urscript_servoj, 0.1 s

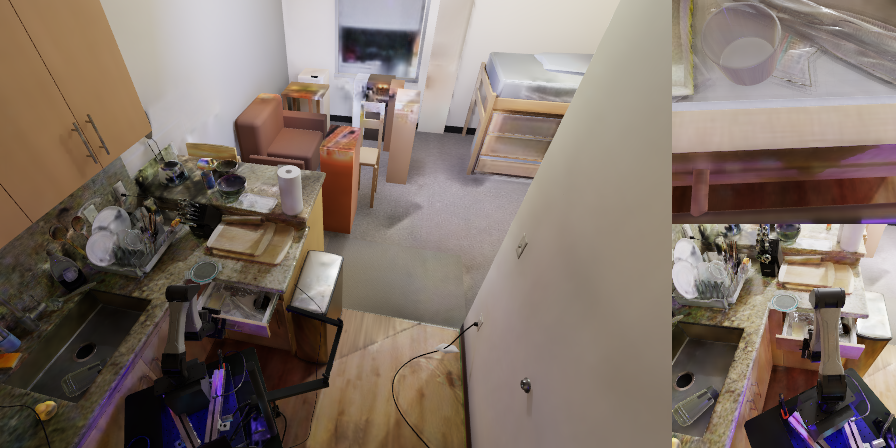R joints -24 144 29 66 9 9, 276 -149 -98, 53 -42 -74, -60 -80 2, 74. Camera -786 -352 1499, 67 -29 -68, -40 -92 0
servoj([-0.4270, 2.5066, 0.5048, 1.1505, 0.1605, 0.1498])
rq_move(2)

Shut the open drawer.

servoj([-0.4468, 2.5310, 0.5893, 1.1633, 0.1331, 0.1205])
